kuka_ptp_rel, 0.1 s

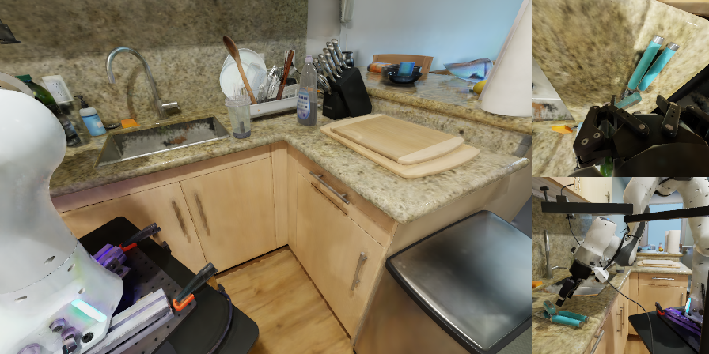R joints 48 18 28 -133 -66 177 66, 66 608 220, 5 50 -86, -95 30 11, 89. Camera 49 -433 513, 66 52 -55, 59 -81 -6

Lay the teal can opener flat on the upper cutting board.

PTP_REL {A1 -0.49, A2 0.05, A3 0.61, A4 -0.02, A5 0.59, A6 -0.34, A7 -0.58}
